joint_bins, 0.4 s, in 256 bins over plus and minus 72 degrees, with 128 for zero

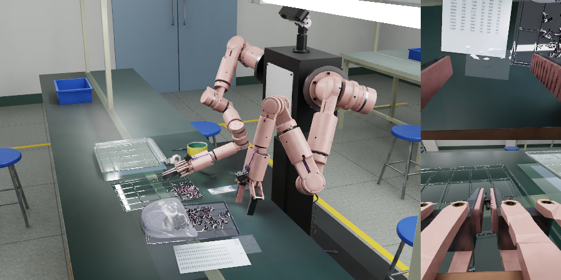R joints -48 117 22 -49 -40 84 98, 492 -56 39, 94 -11 -32, -11 -99 1, 7. L joints -111 -74 101 -140 -31 137 -49, 381 446 121, 25 2 -97, 0 -100 -2, 81. Camera 935 1677 837, -32 -88 -34, -94 34 0

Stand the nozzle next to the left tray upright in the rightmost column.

143 116 131 104 168 142 51 0 128 128 128 128 128 128 128 255
